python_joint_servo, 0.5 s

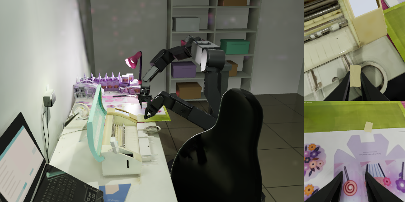R joints -54 55 95 -82 -33 36 -8, 368 -217 20, 10 72 -68, 100 -8 6, 38. L joints 6 -23 -19 117 24 3 -77, 382 163 107, 53 -24 -81, -42 -91 0, 17. Camera 502 1789 805, -9 -94 -34, -100 9 0
right.servo_j([-0.951, 0.959, 1.663, -1.431, -0.570, 0.632, -0.138])
right.gripper.move(0.038)
left.servo_j([0.107, -0.405, -0.339, 2.037, 0.426, 0.058, -1.339])
left.gripper.move(0.017)

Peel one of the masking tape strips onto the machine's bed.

right.servo_j([-0.940, 0.958, 1.674, -1.417, -0.571, 0.634, -0.127])
left.servo_j([0.126, -0.548, -0.264, 1.927, 0.564, 0.037, -1.243])
left.gripper.move(0.012)
